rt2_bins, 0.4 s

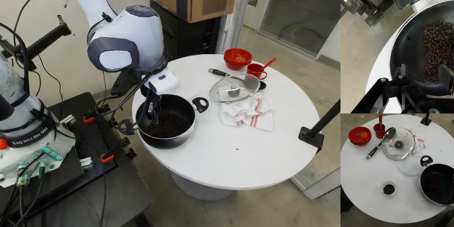R 339 -100 169, -1 0 -100, 67 74 0, 52. Camera 158 -479 634, 36 57 -74, 82 -57 -4

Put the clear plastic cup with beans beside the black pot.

0 149 152 124 127 127 164 104
